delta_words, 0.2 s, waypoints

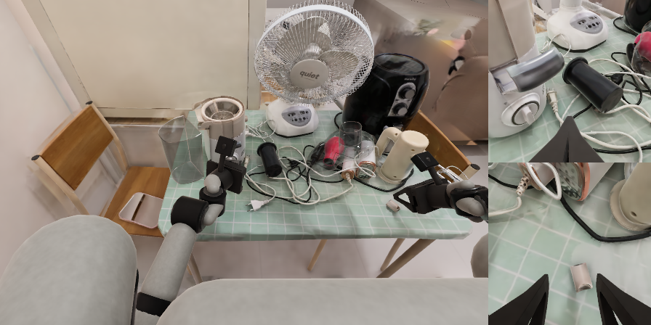R 447 548 404, -21 77 60, 94 0 34, 41. L -14 495 474, 43 32 84, 90 -3 -44, 0. Base. Camera 632, 0 72 70, 100 0 0

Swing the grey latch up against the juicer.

R right 0 tipaway 0 close 1 L left 1 up 2 tipaway 0
